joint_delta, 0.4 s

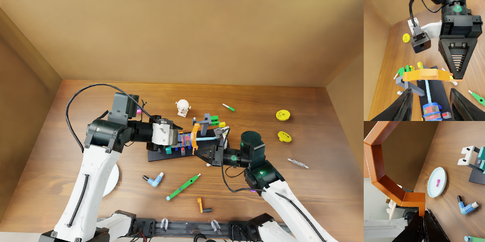R joints 21 63 43 -4 -54 46, 236 -9 265, 19 95 -25, 33 -30 -90, 4. L joints -10 79 91 -69 55 80, 259 59 361, 15 -87 -47, -92 6 -40, 39. Camera 12 40 895, 49 1 -87, 3 -100 0

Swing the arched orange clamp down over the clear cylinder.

R499488490510476485496 L490493490504498491501
